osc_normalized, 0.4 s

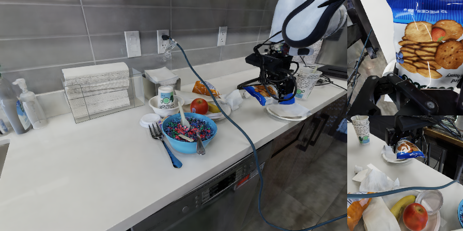R 512 -7 87, -3 -12 -99, 96 -28 0, 81. Camera 194 667 367, 73 -46 -50, -54 -84 0

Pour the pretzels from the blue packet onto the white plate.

[-0.001, -0.001, -0.002, 0.000, 0.000, 0.000, -0.39]
